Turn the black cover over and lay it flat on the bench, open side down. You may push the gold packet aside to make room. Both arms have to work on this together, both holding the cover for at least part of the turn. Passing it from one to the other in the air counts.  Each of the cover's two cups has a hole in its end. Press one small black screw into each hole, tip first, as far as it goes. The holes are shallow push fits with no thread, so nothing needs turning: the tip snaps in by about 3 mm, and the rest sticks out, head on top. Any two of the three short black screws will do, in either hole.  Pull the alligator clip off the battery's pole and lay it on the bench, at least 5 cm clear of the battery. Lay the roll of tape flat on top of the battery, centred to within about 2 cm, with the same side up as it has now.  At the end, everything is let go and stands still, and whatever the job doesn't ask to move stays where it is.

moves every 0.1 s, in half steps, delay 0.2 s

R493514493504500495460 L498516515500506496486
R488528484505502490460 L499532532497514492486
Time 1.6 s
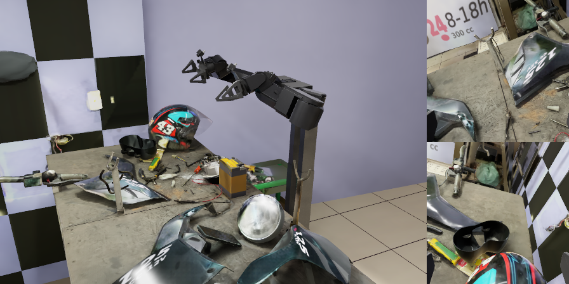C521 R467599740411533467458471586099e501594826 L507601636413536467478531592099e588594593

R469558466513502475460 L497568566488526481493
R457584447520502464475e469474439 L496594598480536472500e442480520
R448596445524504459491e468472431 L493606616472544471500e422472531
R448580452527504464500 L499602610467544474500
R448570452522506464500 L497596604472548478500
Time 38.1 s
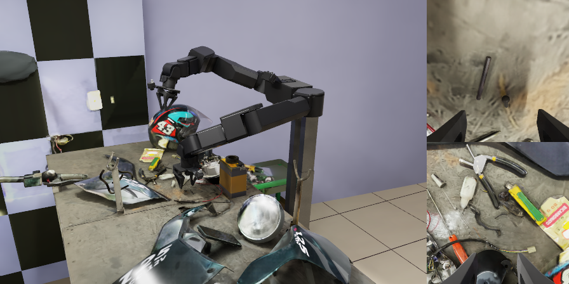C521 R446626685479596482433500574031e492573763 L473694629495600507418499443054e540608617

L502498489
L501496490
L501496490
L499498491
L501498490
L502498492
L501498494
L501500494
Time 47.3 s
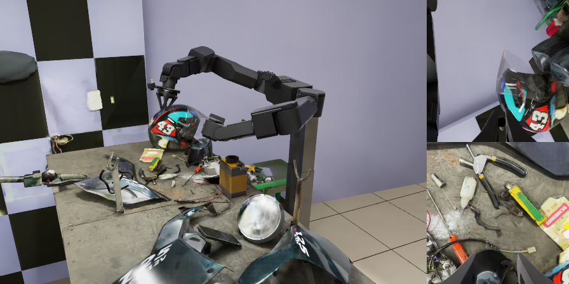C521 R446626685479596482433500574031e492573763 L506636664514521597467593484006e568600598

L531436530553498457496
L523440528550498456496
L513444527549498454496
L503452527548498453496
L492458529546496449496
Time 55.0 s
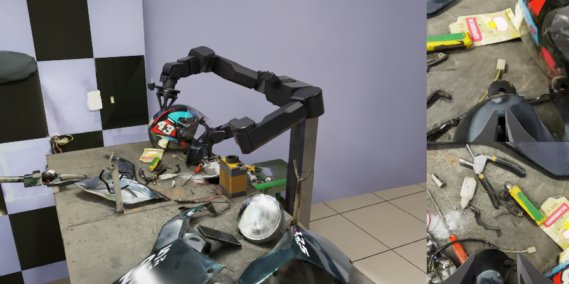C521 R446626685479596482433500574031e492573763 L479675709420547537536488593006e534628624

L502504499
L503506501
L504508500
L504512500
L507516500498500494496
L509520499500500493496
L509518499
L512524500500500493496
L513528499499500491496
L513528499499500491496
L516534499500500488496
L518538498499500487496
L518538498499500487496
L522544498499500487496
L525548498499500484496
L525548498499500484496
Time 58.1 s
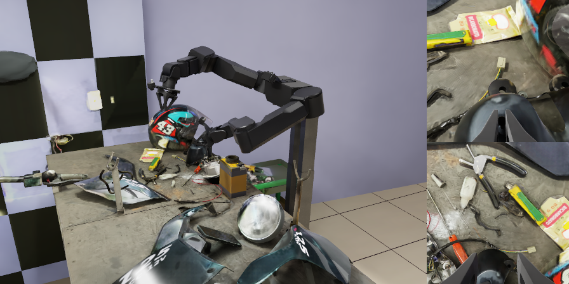C521 R446626685479596482433500574031e492573763 L479675708421548537536488593006e534627624

L499490498
L497490499
L497490499
L497490499
L499492498
L499494498
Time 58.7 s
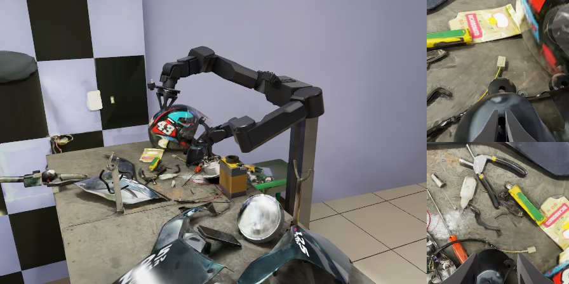C521 R446626685479596482433500574031e492573763 L479675708421549537536488593006e534627624

L498494497
L499496498
L499496498
hold
hold
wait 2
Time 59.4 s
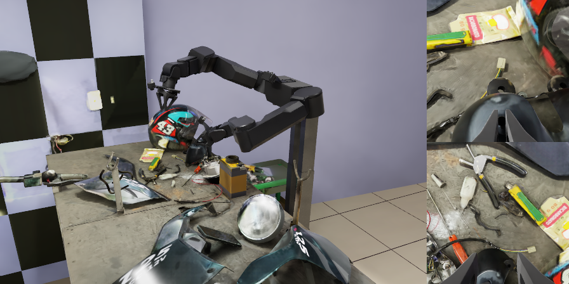C521 R446626685479596482433500574031e492573763 L479674708421549537536488593006e534626624

hold
L500500500500500500516
L500500500500500500516
L500500500500500500513
hold
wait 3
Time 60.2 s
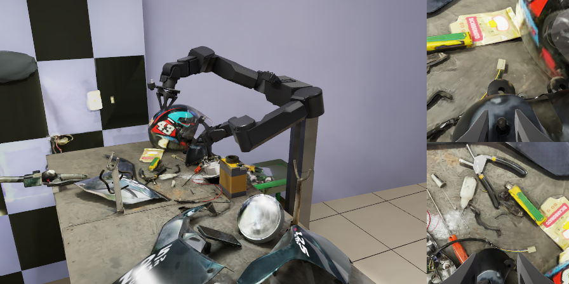C521 R446626685479596482433500574031e492573763 L478674708421549537536488593020e534626624

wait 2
L504496500
L508490497
L510472494499500503500
L508456486500500507500
L493426478503504527500
L482408471505508544500
L477398460500510557500
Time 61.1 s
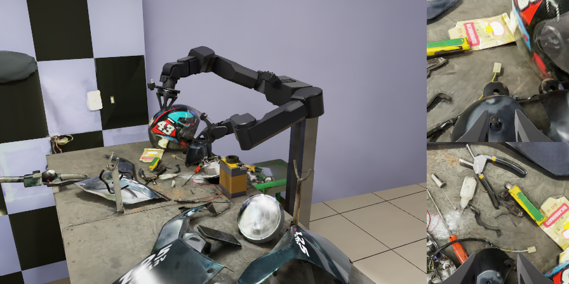C521 R446626685479596482433500574031e492573763 L480667708419545539538489592020e535623622

L479396452497508562500
L488402444491508565500
L494406442489508564500e549476454
L502420432484506560500e554474454
L504426429482504561500
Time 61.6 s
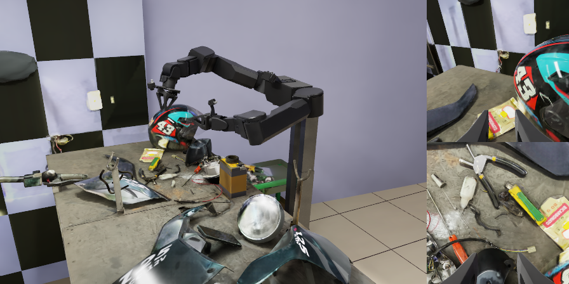C521 R446626685479596482433500574031e492573763 L477641702412501548548511587020e542615614

L513436428472502560500
L521446429468502558500
L529460430466504555500
L531470426463504554500
L533486425458502550500
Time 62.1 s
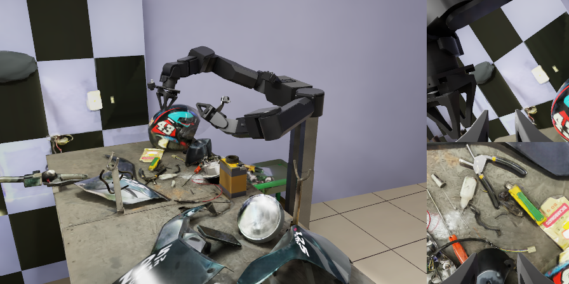C521 R446626685479596482433500574031e492573763 L485619689433461563537557574020e556607603

L533496425455500548500e576488463
L535510421450502544500e582496465
L533512415451500543500
L530524410446498539500
L534532412443500537500
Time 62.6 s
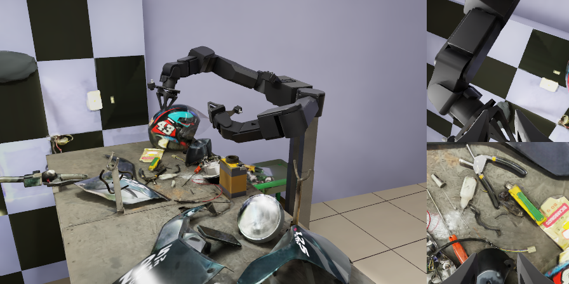C521 R446626685479596482433500574031e492573763 L496617677457464583511589545020e571602596

L532542401441498530500e586502478
L533550396442498528500e587510480
L533542389444496528500
L534556390437498524500
L538552388437500521500
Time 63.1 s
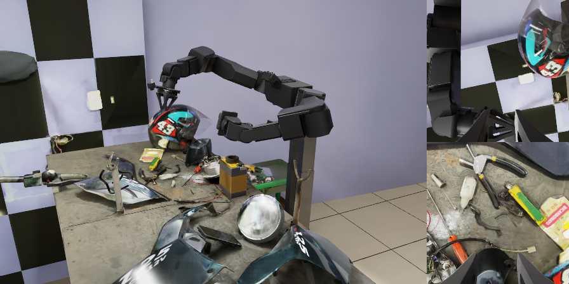C521 R446626685479596482433500574031e492573763 L508626658471499596480598494020e591599591

L538552385438502518500
L542556383438504514500
L541552386438504514500e558514498
L541552393438508514500e549514499
L542546402441514512500
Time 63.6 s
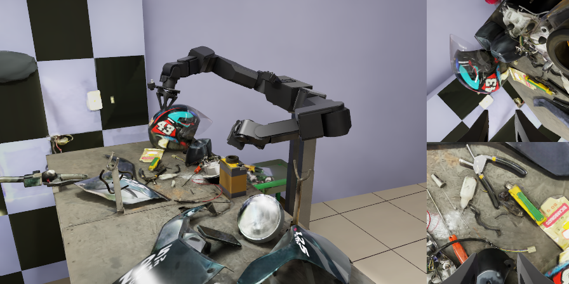C521 R446626685479596482433500574031e492573763 L522644631475555580459569440020e607599590

L540554410442520506500
L536546418445526507500
L530550431446532504500
L526550443450536503500
L518564465458544498500
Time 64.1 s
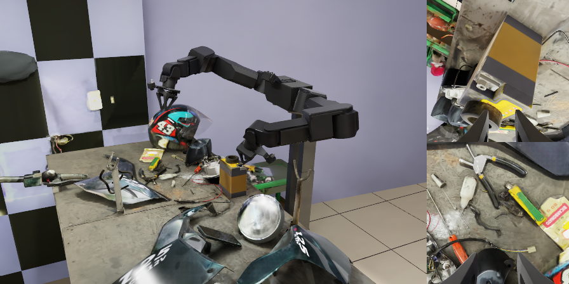C521 R446626685479596482433500574031e492573763 L533659610484588544438525426020e613600590

L513580480464550492500
L507606496473544487500
L500616507484538486500
L505610504490524488500
L501592502495508492500
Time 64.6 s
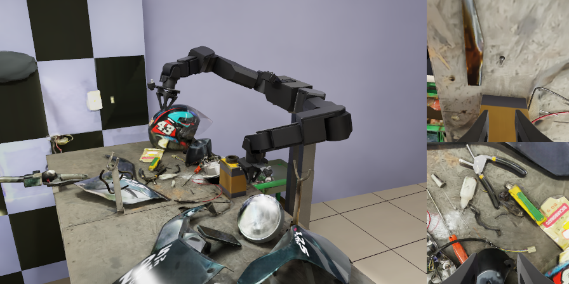C521 R446626685479596482433500574031e492573763 L537675602495599516414504449020e607602589

L498558497
L497538499
L493520497
L494514499
L495510496
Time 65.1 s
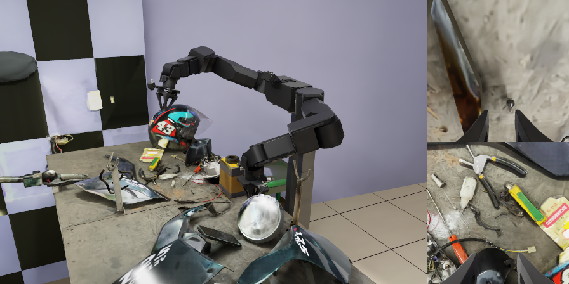C521 R446626685479596482433500574031e492573763 L539694602502599511409507459020e599608588

L496508498
L496508498
L497508499
L496508498
L497504499
